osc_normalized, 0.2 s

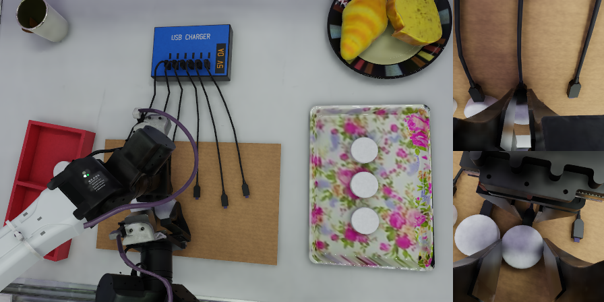R 254 53 24, 90 19 -39, 22 -98 2, 49. L 299 53 26, 18 0 -98, -1 -100 0, 12. Camera 300 -206 705, 11 19 -98, 2 -98 -19

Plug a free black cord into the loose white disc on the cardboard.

[0.000, 0.000, 0.000, -0.004, 0.003, -0.002, 0.19, -0.011, -0.003, 0.000, 0.000, 0.005, 0.000, 1.00]
